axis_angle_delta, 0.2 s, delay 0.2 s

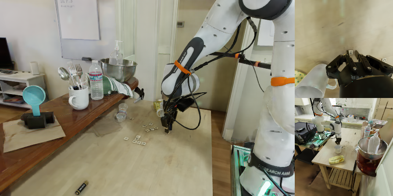R 410 -157 23, -2 2 -100, 22 98 1, 31. Camera 209 639 517, 36 -86 -37, -92 -40 4

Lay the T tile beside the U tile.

position: 0.0 0.0 -0.4; rotation: -0.54 -0.83 0.13 1.0; gripper: 3.1
